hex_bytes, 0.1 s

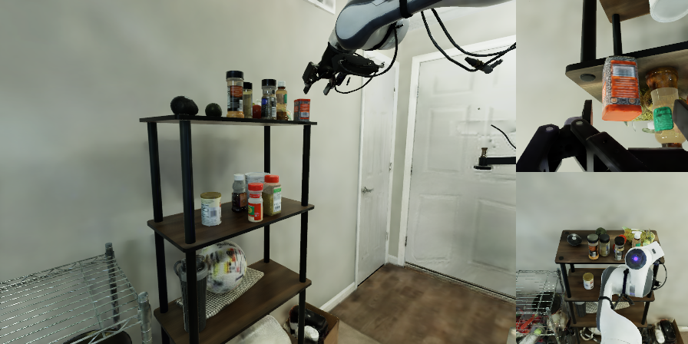R 196 -134 889, -27 67 69, -93 0 -36, 76. Camera 308, 0 16 99, 100 0 0

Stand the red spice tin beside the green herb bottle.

7FD7FF7FD80080080022E
